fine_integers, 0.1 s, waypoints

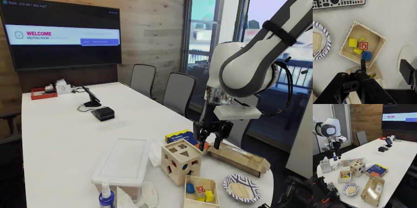R 412 117 286, -1 8 -100, 30 95 7, 58. Camera 90 566 637, 77 -53 -35, -56 -83 2
41212,11747,28567,-4792,-30776,-1126,5777

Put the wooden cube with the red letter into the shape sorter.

42760,9663,22351,-4639,-30739,-1221,5355
